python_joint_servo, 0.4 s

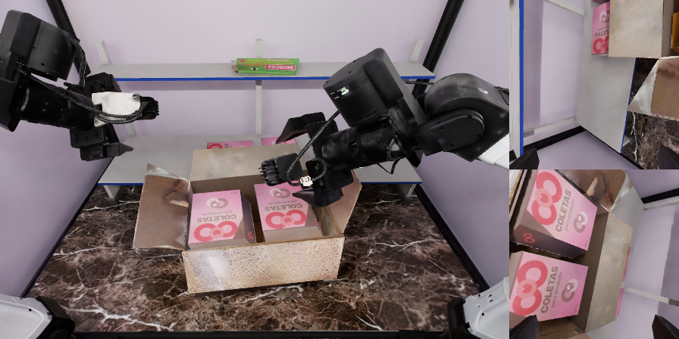R joints 71 84 103 -61 12 -61, 185 -61 355, 47 59 -66, 64 28 71, 90. L joints -34 74 104 -71 -12 61, 278 258 385, 72 -23 -65, -69 -12 -71, 91. Camera -173 0 653, 76 1 -65, 0 -100 -1
right.servo_j([1.235, 1.462, 1.789, -1.058, 0.202, -1.071])
right.gripper.move(0.090)
left.servo_j([-0.591, 1.294, 1.814, -1.245, -0.210, 1.057])
left.gripper.move(0.091)

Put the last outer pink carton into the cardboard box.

finish()
